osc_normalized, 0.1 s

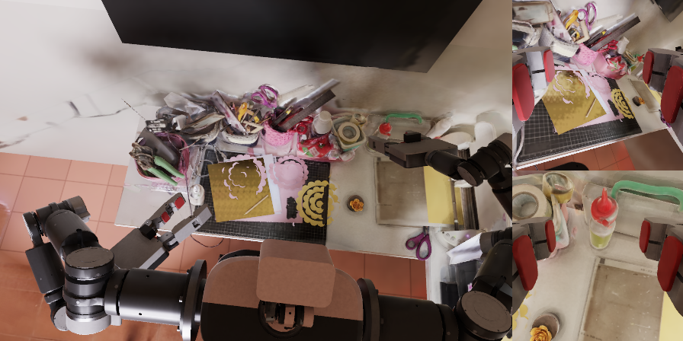R 555 -336 177, 56 13 -82, 23 -97 0, 106. L 258 252 230, 79 -56 -24, -36 -75 55, 106. Camera 6 58 1296, 33 2 -94, 11 -99 1

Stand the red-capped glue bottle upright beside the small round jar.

[0.007, -0.005, -0.009, 0.000, 0.000, 0.000, -0.99, 0.000, 0.000, 0.000, 0.000, 0.000, 0.000, -1.00]
